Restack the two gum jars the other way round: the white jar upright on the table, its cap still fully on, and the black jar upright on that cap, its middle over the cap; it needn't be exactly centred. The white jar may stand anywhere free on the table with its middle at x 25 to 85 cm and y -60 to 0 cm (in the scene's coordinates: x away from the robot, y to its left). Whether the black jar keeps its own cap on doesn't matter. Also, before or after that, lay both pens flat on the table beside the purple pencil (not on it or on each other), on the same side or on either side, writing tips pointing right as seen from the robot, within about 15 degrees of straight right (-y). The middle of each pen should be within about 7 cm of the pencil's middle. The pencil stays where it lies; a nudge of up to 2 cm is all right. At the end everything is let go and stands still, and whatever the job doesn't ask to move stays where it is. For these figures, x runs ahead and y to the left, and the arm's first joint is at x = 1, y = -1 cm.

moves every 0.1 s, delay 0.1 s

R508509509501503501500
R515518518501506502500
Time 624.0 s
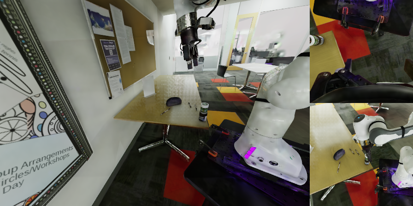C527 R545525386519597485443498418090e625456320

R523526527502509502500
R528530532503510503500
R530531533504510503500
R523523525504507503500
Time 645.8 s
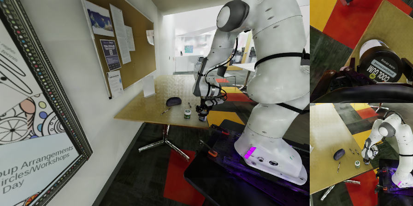C527 R596636442500600499403499475079e595473389

hold
R501500498
R501500498500500500460
R500500498499500500460
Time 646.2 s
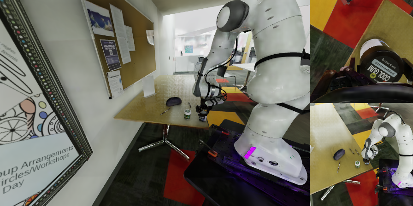C527 R596636442500600500403500475078e595474389

R500500498499500500460
R500499499500500500460
R500500499499500500460
R500500499499500500460
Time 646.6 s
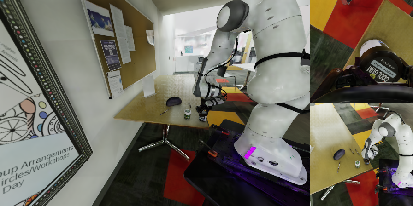C527 R596636442500600500403500475065e595473389

R500500499499500500460
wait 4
R500491499
R500483499
R500466499
R499449500
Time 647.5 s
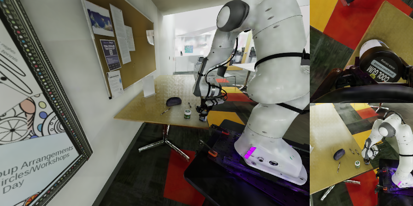C527 R596636442500600498403500475065e595472388

R495434501
R491426499
R483430498
R477437497
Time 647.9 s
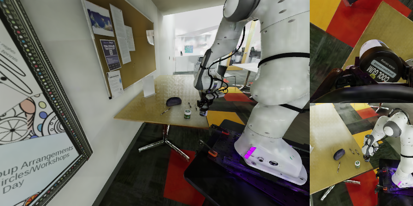C527 R596622444501600498403500474065e595465378

R478455497
R483471497
R488483498
R491489499
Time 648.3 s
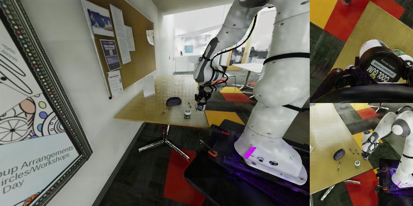C527 R590609444499600498403499474065e598459367

R492491501
R491490502
R493490503
R495490503
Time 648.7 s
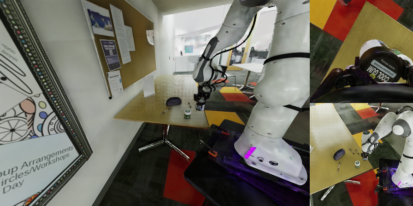C527 R588609444499600498403499475065e598459366

R497490504
R498490504
R498490504
R498490504
R498490503
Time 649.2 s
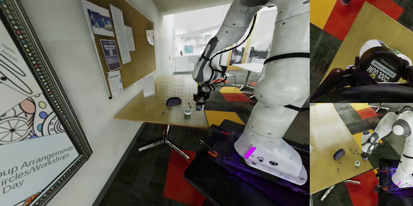C527 R587609444500600498403499475065e598459366

R499493502
R499496500
R500500500
hold
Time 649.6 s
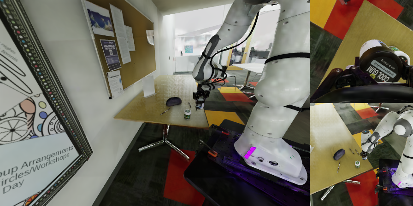C527 R586606445500600499403499475065e599458364

R500502499
R501502499
R501502499
R501502499
R500502499
R500502499
R500502500
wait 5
R486501505
R472500509
R459499514
R451500517
